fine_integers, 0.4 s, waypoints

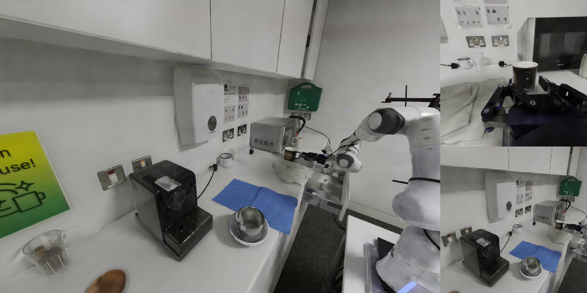R 511 -518 69, 100 -8 -5, -8 -100 -1, 65. Camera 287 705 545, 61 -71 -36, -76 -65 0
51051,-51837,6894,22376,-968,21366,6474

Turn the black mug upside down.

52656,-52481,6924,21933,-820,21909,2410
